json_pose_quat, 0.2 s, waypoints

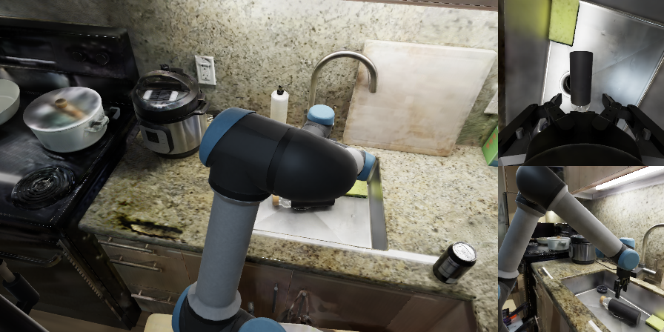R 601 -62 -26, 0 0 -100, -97 -25 0, 85. Camera -195 -13 849, 68 14 -72, 20 -98 -1
{"arm": {"position": [0.601, -0.062, -0.026], "rotation": [0.002, -0.790, 0.614, 0.001], "gripper": 0.085}}

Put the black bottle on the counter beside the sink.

{"arm": {"position": [0.608, -0.062, -0.060], "rotation": [-0.001, -0.788, 0.616, 0.004]}}
